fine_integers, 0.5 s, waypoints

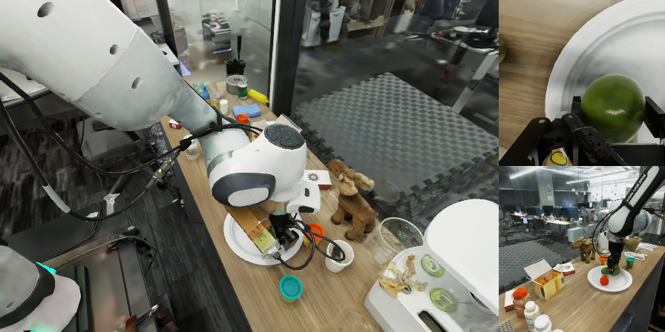R 544 -95 34, 0 0 -100, -17 99 0, 57. Camera 342 -364 644, 31 62 -72, 89 -45 0
54405,-9546,3418,2640,-31283,57,5665

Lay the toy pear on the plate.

54403,-9546,3417,2701,-31279,43,8244
